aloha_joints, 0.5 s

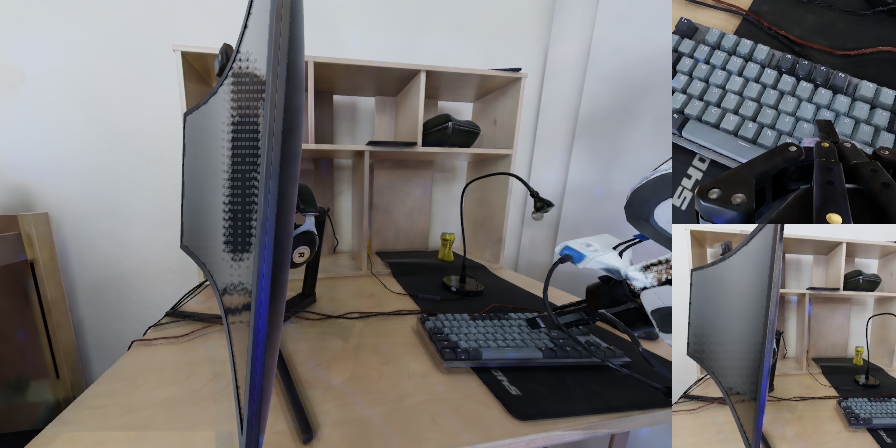R joints -4 10 -10 -153 144 147 13, 455 -71 77, 72 15 -68, 20 -98 0, 0. Camera 125 382 342, 97 -15 -17, -16 -99 0
[-0.063, 0.180, -0.173, -2.676, 2.518, 2.559, 0.222, 0.00]

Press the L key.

[-0.063, 0.314, -0.171, -2.598, 2.542, 2.500, 0.203, 0.00]
